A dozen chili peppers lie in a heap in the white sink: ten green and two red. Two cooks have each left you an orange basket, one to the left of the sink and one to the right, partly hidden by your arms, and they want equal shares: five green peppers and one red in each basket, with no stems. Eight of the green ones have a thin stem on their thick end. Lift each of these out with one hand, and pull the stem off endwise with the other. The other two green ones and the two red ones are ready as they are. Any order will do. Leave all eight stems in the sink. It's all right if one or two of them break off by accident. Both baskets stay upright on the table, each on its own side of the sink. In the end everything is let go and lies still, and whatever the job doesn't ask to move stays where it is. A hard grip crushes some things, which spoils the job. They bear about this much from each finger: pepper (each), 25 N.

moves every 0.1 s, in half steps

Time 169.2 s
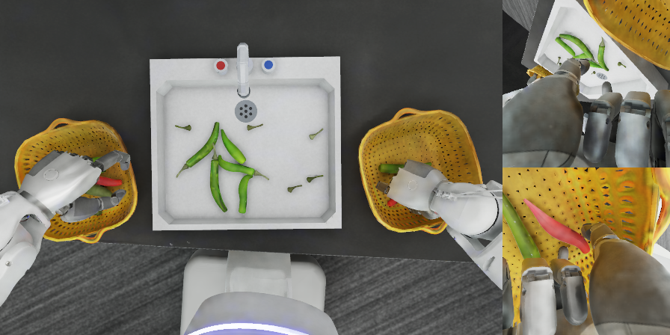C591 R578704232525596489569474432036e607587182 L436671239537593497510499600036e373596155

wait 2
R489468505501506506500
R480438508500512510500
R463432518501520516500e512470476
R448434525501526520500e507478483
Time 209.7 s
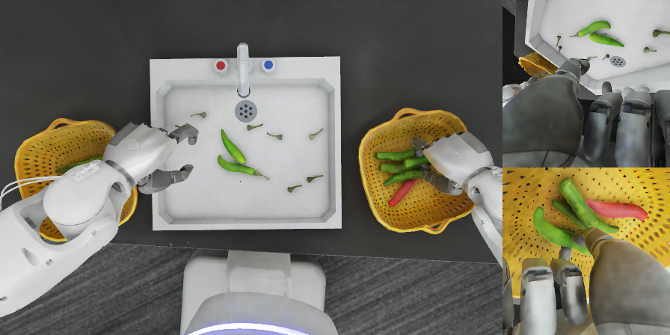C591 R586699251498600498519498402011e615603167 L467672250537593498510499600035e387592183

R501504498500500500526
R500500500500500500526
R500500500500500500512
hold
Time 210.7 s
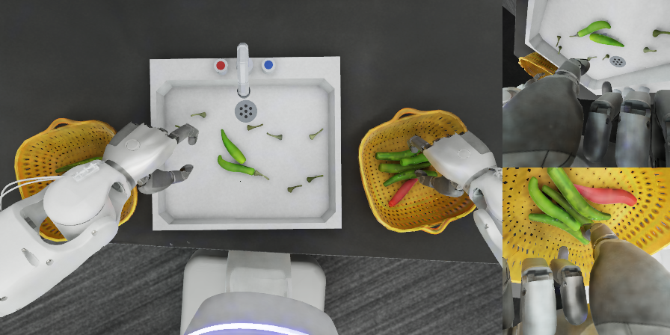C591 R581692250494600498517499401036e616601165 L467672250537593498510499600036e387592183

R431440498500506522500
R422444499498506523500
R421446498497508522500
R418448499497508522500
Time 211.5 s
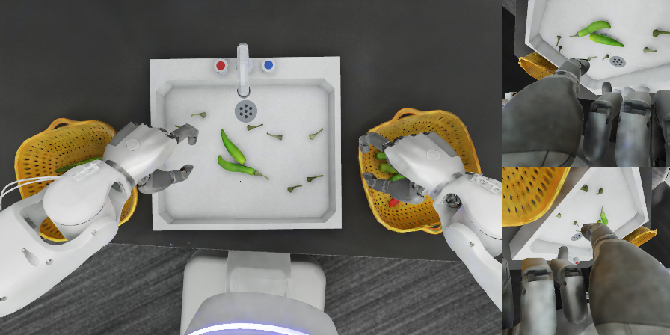C591 R550671250463593497508500400036e617599164 L467672250537593498510499600036e387592183

R493494500
hold
hold
hold
R493502503500500503500e498502506
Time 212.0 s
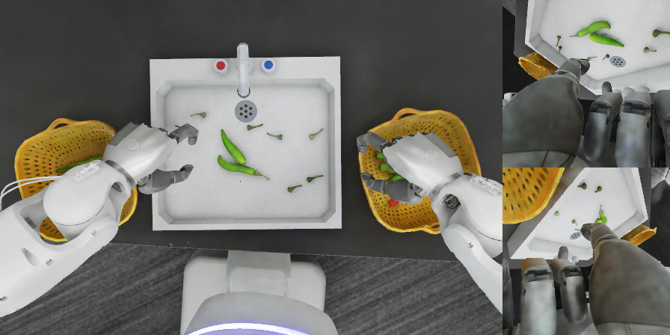C591 R549671250463593497508500400036e616599165 L467672250537593498510499600036e387592183

R470504508500502507500e492506519
R436508514497504515500e483510539
R410512517495506521500e471512555
R390514518492508521500e459512569
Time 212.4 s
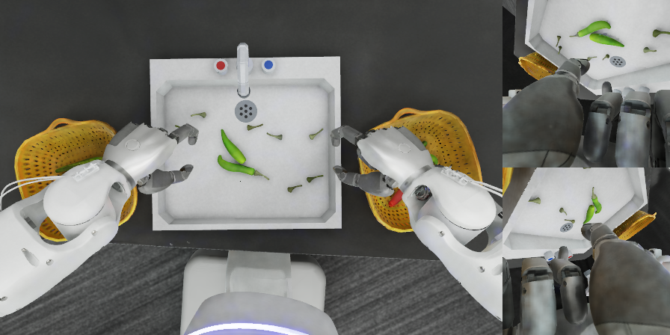C591 R534673253452588497503498400036e611601174 L467672250537593498510499600036e387592183

R375520518490512522500e447512580
R370526514488516521500e433510585
R375534508485518514500e423504585
R381542502483522507500e410500584
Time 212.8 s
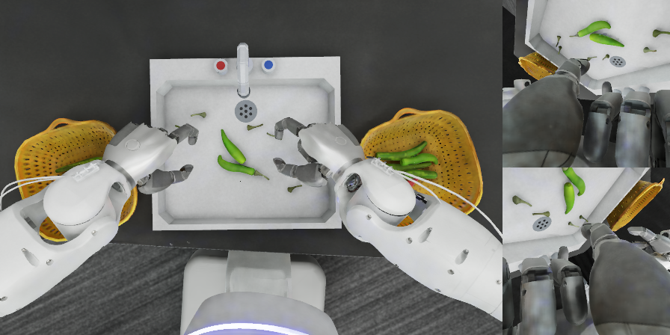C591 R508680256440580496490487401036e597602191 L467672250537593498510499600036e387592183

R392548498482524502500e400494577
R408552492485526494500e393488569
R428552491488528489500e389484557
R447550492491528484500e390482545
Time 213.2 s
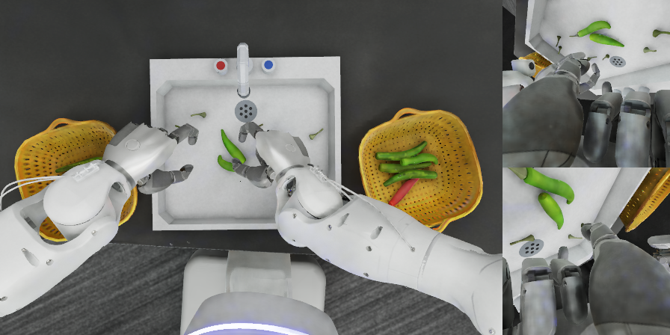C591 R491691254444583500468478408036e575599205 L467672250537593498510499600036e387592183

R466544493497526481500e397482533
R479536495501524481500e404482523
R491528499503524482500e415482514
R496518499503520485500e429486507
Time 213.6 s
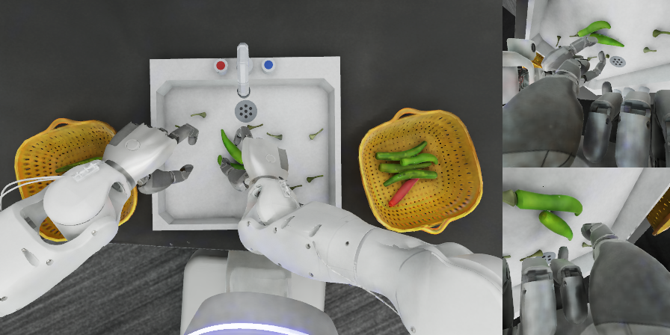C591 R488698254457590509448484416036e556596209 L467672250537593498510499600036e387592183

R500510503504514488500e449488503
R500504503503508492500e471494499
Re490498500
hold
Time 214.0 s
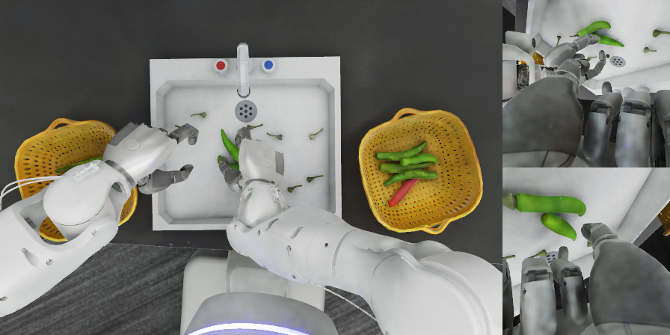C591 R488699254462591513443488419036e549595210 L467672250537593498510499600036e387592183

hold
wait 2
R501504498500500500492
R500506500500500500492
R500508500
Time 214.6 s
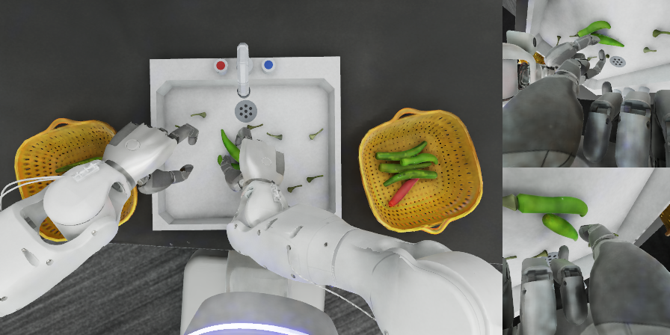C591 R489700254462591513443488419030e549595210 L467672250537593498510499600036e387592183

R500508500
R500506500e483492500
R498506499e478492500
R497506500
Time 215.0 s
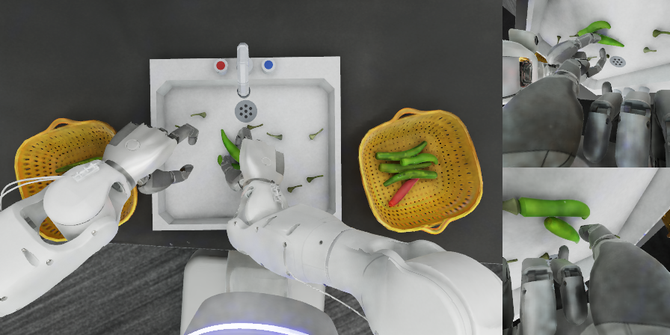C591 R489701254462591513443488419030e547595210 L467672250537593498510499600036e387592183

R500508500
R500508500499502502500
R500506500
R500504500e488498499
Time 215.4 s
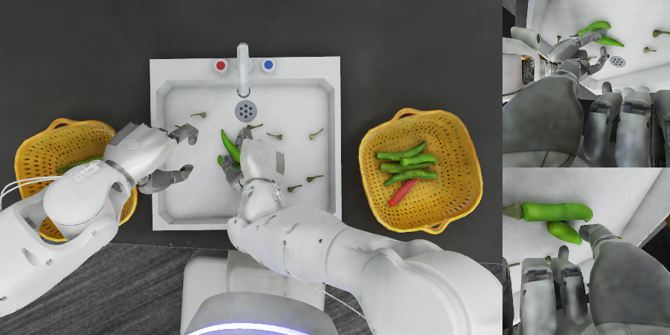C591 R489703254461591513442487419030e547596209 L467672250537593498510499600036e387592183

R498504499e486496500
R497504500
R500506500
R498508499
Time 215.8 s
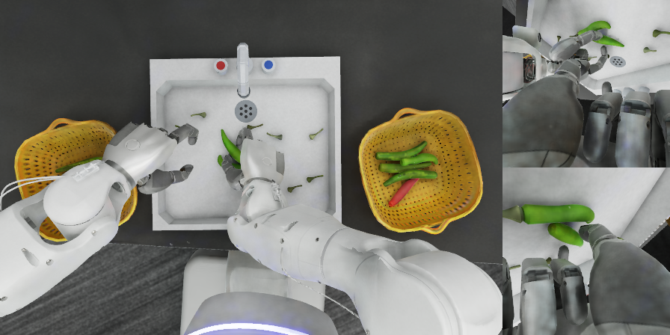C591 R489704254461591513442487419030e545596209 L467672250537593498510499600036e387592183

R498506499
R498506499
R500506500
R498506499
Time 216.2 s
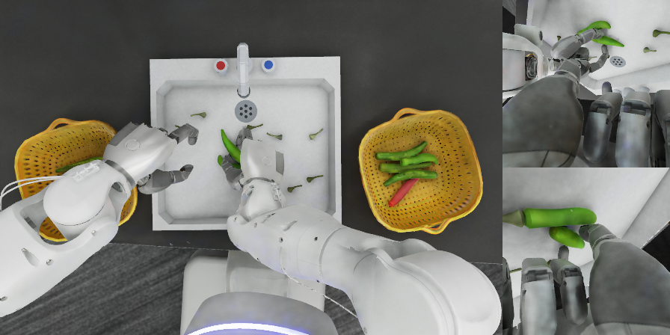C591 R489705254461591513442487420030e545597209 L467672250537593498510499600036e387592183

R498506499
R498504499
hold
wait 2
R501502498500498500488
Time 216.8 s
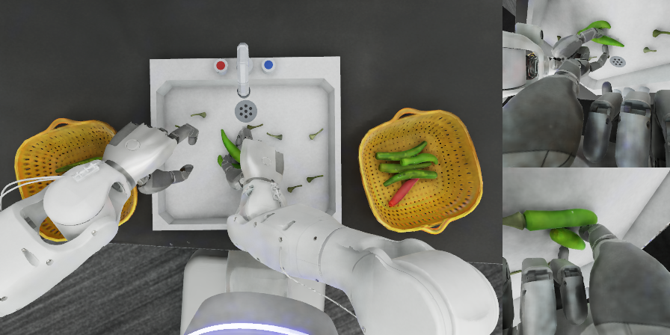C591 R489706254461591513442487419026e545598209 L467672250537593498510499600036e387592183

R501504498500500500488
hold
hold
R506478499501498498500
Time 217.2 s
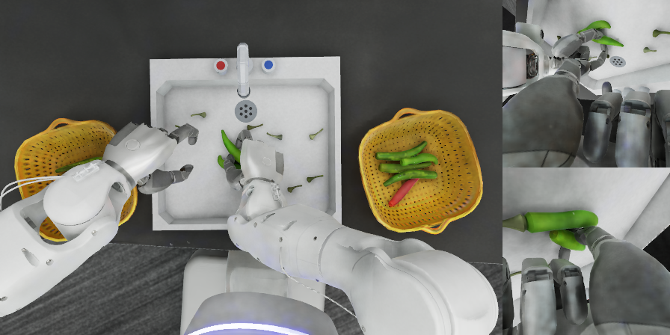C591 R489705254461591513443487419017e546596209 L467672250537593498510499600036e387592183

R513458499
R544444499503490500500
R571436493503480500500
R584436495504478498500
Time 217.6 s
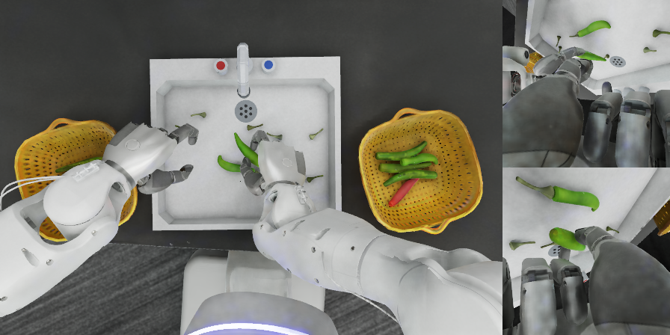C591 R500694252461592510452489413017e555584208 L467672250537593498510499600036e387592183

R587438495506480499500
R591440493506480499500
R591440493504478498500
R590440490504478498500
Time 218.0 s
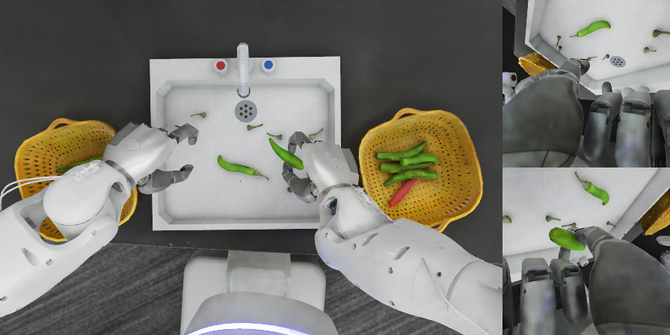C591 R519681251461592506467493406017e571569202 L467672250537593498510499600036e387592183

R592440491506478499500
R591442493506478499500
R588442493503478500500
R587442490503478500500
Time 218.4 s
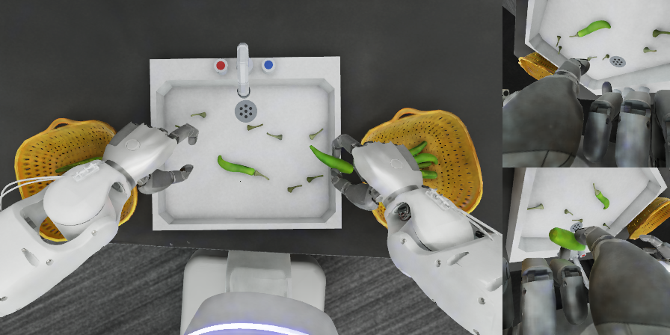C591 R538669248461592502484496401017e584558190 L467672250537593498510499600036e387592183

R587442490506480499500
R579448492504482498500
R569454492503482500500
R538474497503490500500
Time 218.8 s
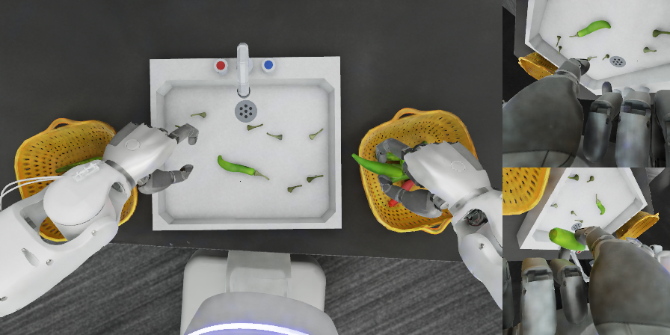C591 R553659247462593499497498400017e591552179 L467672250537593498510499600036e387592183

R509494501
hold
hold
R497506498499498502500e509508501
R491526491497490505500e527534504
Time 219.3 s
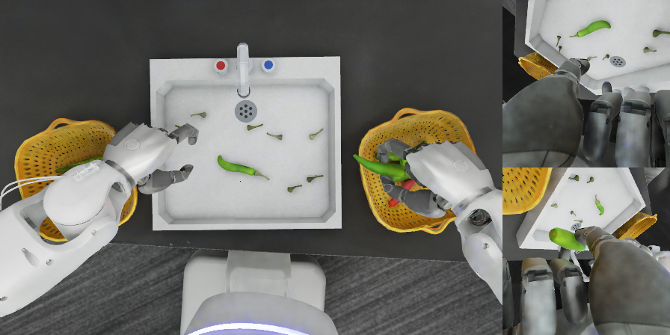C591 R553660246461592498500498400017e594554178 L467672250537593498510499600036e387592183

R494550484493484507500e548564504
R506566477491482509500e565588494
R534578472491484506500e573600480
R566586468490490500500e570602463
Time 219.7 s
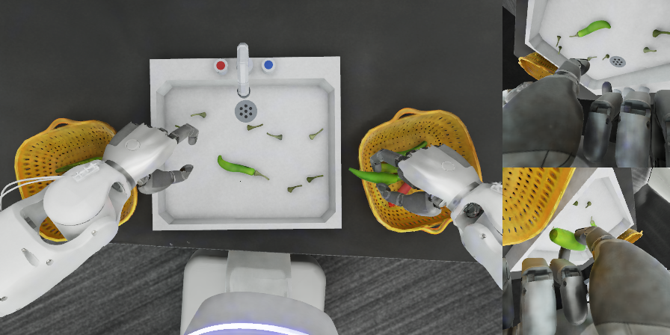C591 R558674242459590488513492401017e606571176 L467672250537593498510499600036e387592183

R595588462492498494500e561592447
R610582455491502489500e548574441
R601566456492504487500e535552446
R565538470494504491500e520528465
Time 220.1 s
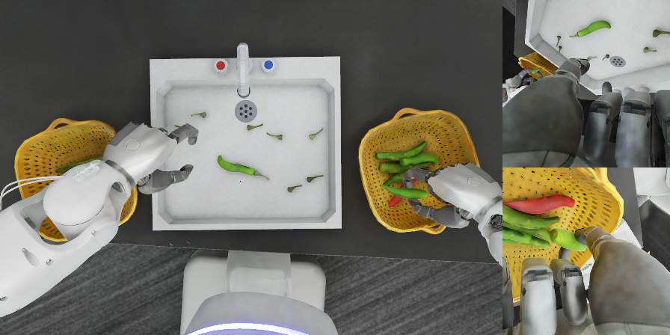C591 R578690233466593483511485402017e616585166 L467672250537593498510499600036e387592183

R525514486e508510486
R504502498
hold
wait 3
R500512500
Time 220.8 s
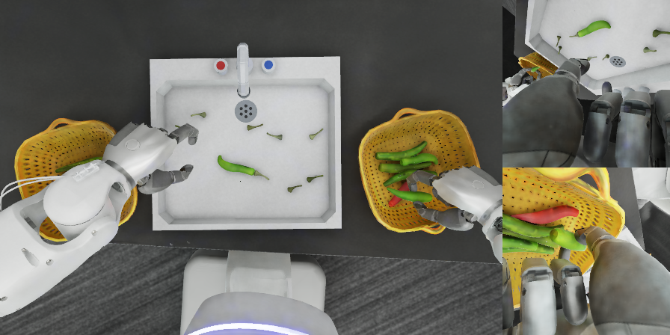C591 R580691232467593482511484402017e616587165 L467672250537593498510499600036e387592183

R500524500
R498526499
R498526499
R500528500
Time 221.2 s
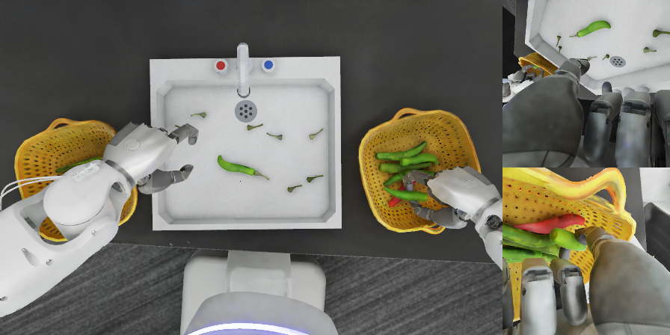C591 R580697232467593482511484402017e615589169 L467672250537593498510499600036e387592183

R500528500
R500516500502500501521
R500504500502500501521
R499500502500502500510
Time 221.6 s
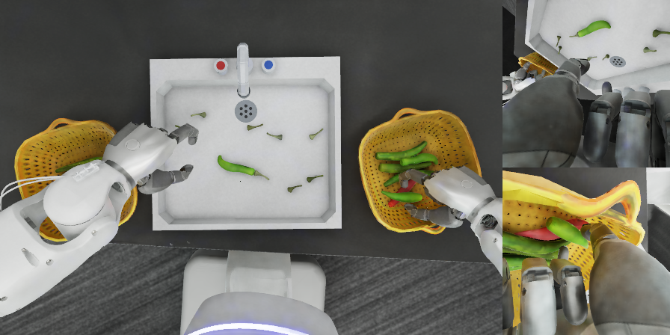C591 R580700232467593482511485402035e614590171 L467672250537593498510499600036e387592183

hold
hold
hold
hold
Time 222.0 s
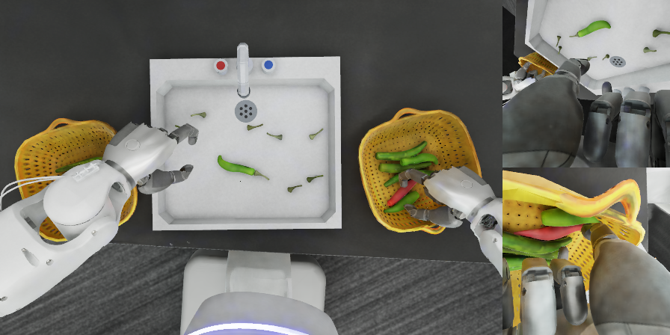C591 R580700232467593482510485402036e614590170 L467672250537593498510499600036e387592183

R489470505
R477442508503500502500
R455436520509500501500
R437442527509502501500
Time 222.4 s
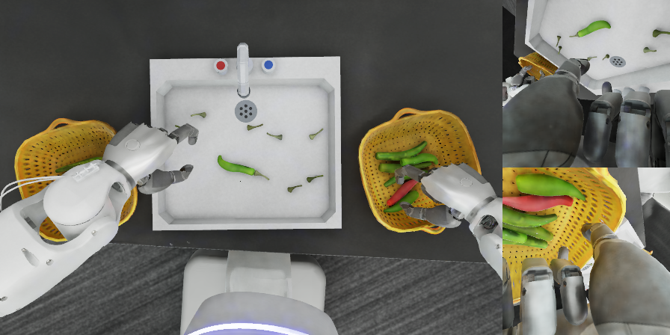C591 R572689235466593486510488401036e616586167 L467672250537593498510499600036e387592183

R429444531510502502500
R425448531510502502500
R425448531510502502500
R425448531509502501500
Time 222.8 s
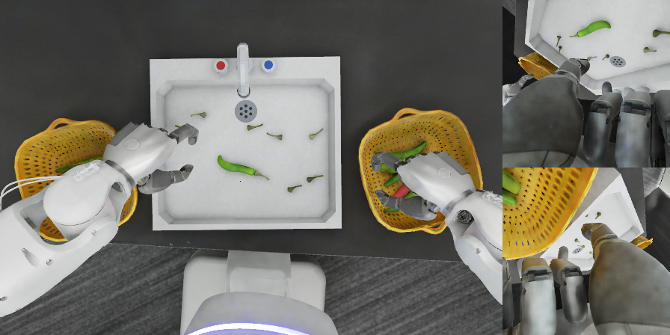C591 R556677242464593493508496400036e614583168 L467672250537593498510499600036e387592183

R433454526509500501500
R441460522508500503500
R469480513
R493496503
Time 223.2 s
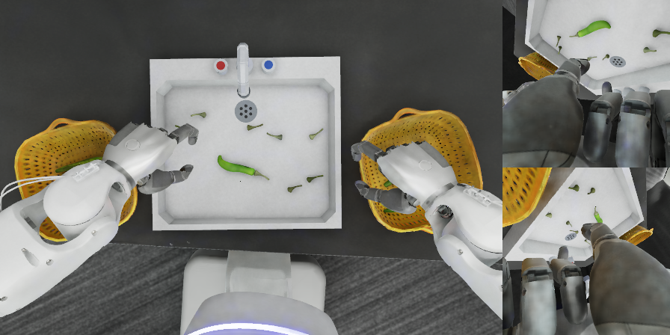C591 R547671246463593497508501400036e612581171 L467672250537593498510499600036e387592183

hold
hold
L507514500499502504500e506506509
L524550497501504513500e523524530
L548588487501508520500e541548550
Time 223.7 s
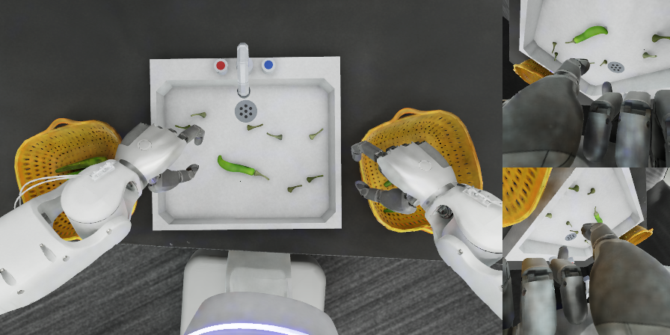C591 R547671246463593497508500400036e613581171 L470679250530595498512499599036e390596187

L572606477501510523500e556570556
L583604468502508518500e561582550
L581586464502506511500e555578533
L556552473501504506500e536552518
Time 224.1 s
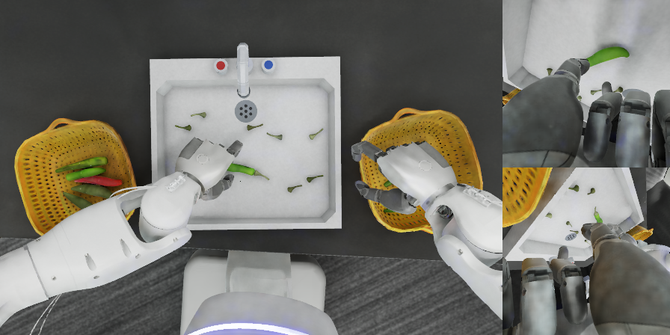C591 R547671246463593497508500400036e613581171 L486698244519598498517499599036e401611196

L522520489e515520506
L504504498
hold
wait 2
L500510500500500500495
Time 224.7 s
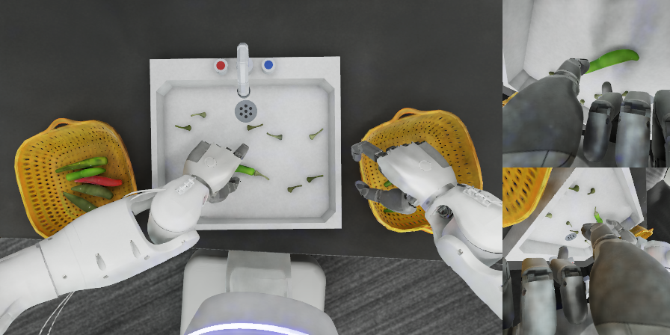C591 R547671246463593497508500400036e613581171 L487700244519598498517499599036e403613196

L500520500500498500495
L501524498
L500526500
L500520500
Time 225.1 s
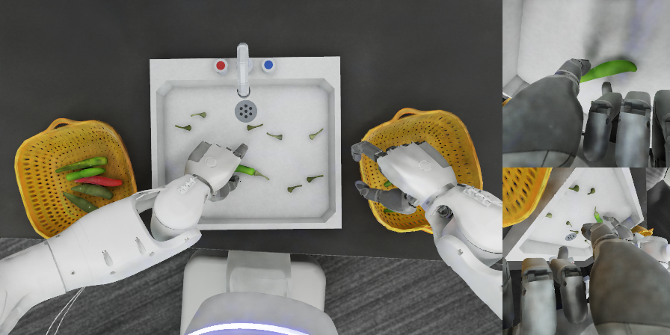C591 R547671246463593497508500400036e613581171 L487705244518598498516499599033e404615197

L501512498
L503508500500498500479
L503506500500498500479
L501504498500500500494
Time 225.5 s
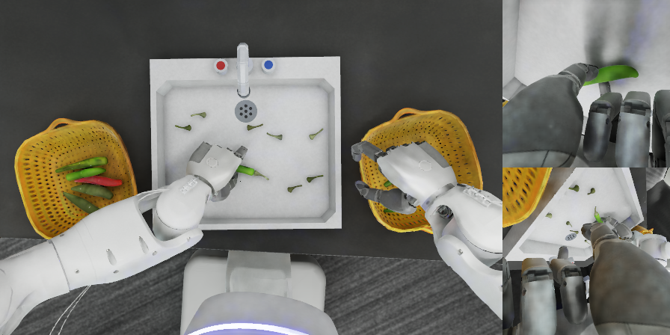C591 R547671246463593497508500400036e613581171 L487706244518598498516499599010e405616197

hold
L499484502
L499466502
L489450512498496499500
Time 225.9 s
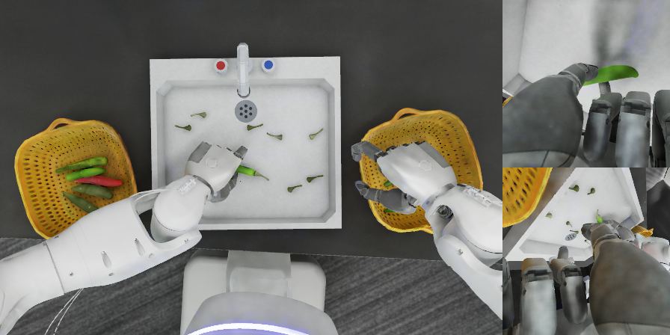C591 R547671246463593497508500400036e613581171 L487702244518598498516499599010e403614196

L481438521498492499500
L472430529498488499500e479454492
L468430531498488499500e479452492
L469438530498490499500
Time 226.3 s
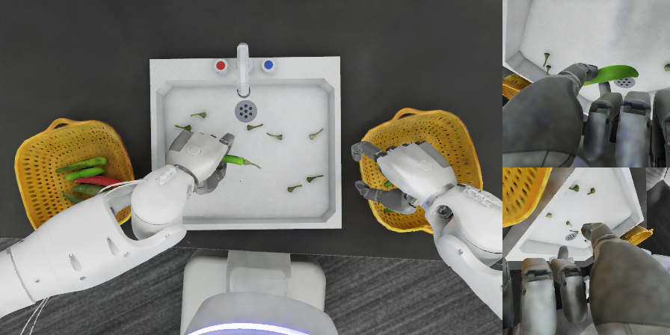C591 R547671246463593497508500400036e613581171 L481687250519598498508501600010e399606195

L473446528498490499500
L487470515
L497492505
hold
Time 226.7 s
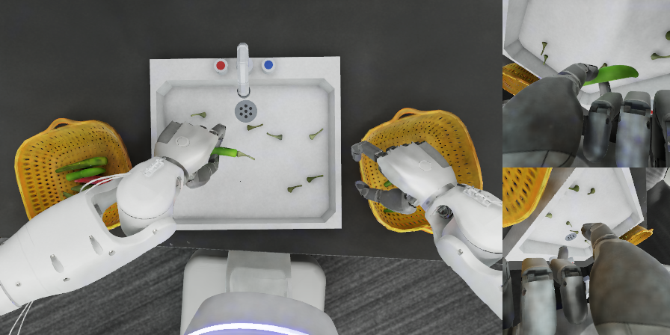C591 R547671246463593497508500400036e612581172 L479682252520598498504501600010e397603193

hold
R488500506e495498511
R461502521502506504500e480498535
R424506535504512512500e459500562
R392514539502518518500e440508582
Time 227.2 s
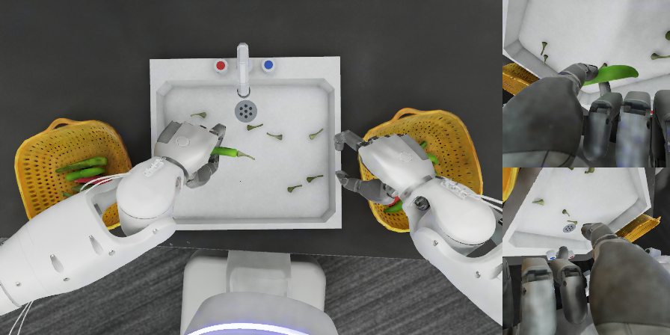C591 R535671251457590502500503400036e606582181 L479682252520598498504501600010e397603193

R368524535498522520500e422518594
R356532521494526523500e409530592
R357538502491526520500e405538580
R371542486487524518500e409542564
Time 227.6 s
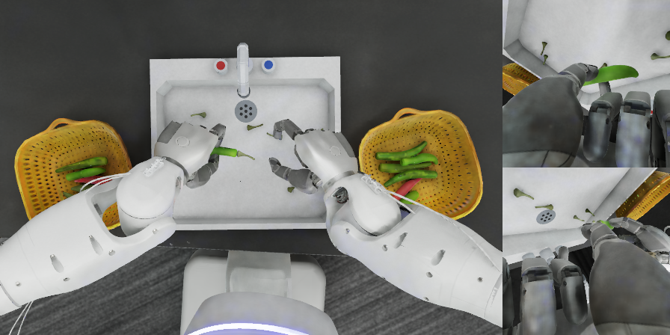C591 R507678255444582508480496402036e588587198 L479682252520598498504501600010e397603193

R398536478488522514500e426538543
R439522482491514509500e454524524
R477508491498504503500e483508507
R496500499
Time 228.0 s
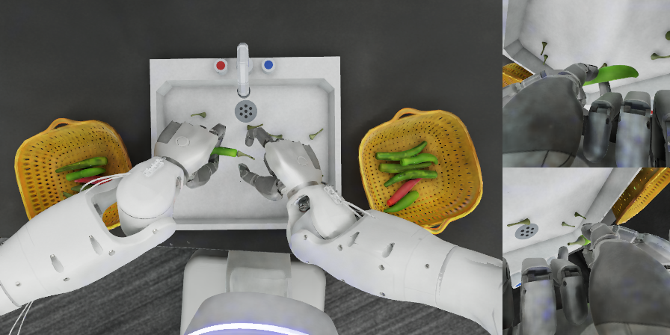C591 R496682252440580509472491404036e579592203 L479682252520598498504501600010e397603193

hold
hold
hold
R500498500500502500477
R501496498500504500477
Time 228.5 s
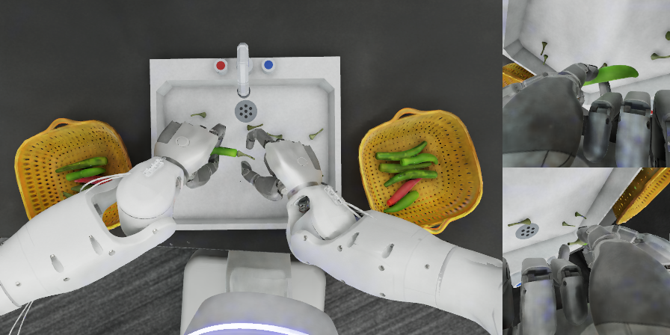C591 R496682252441580510471491405019e579592203 L479682252520598498504501600010e397603193

R500496500500502500484
R502498501500502500493
hold
R500500500498500499505
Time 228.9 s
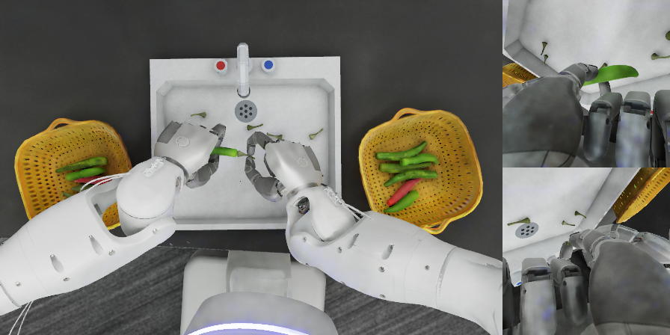C591 R496682252441580510471491405002e579592203 L479682252520598498504501600010e397603193

R500500500498500499505
R500500500500500500505
R503500500
R506500499
R507500497500500500505
